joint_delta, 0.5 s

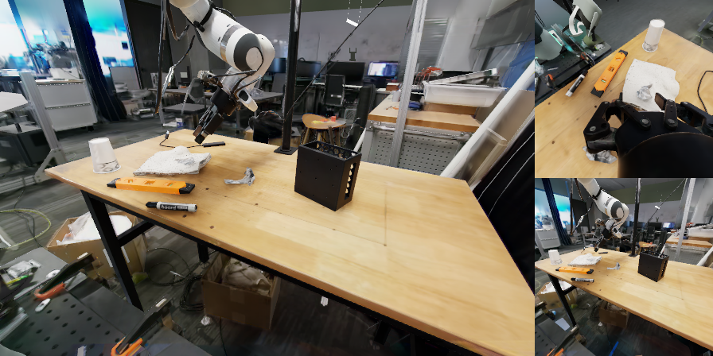R joints -3 39 8 -79 22 87 40, 578 146 108, -51 41 -76, 66 75 -3, 73. Camera 68 -374 322, 79 42 -44, 48 -88 3

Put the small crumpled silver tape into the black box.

R491549505536545502521500
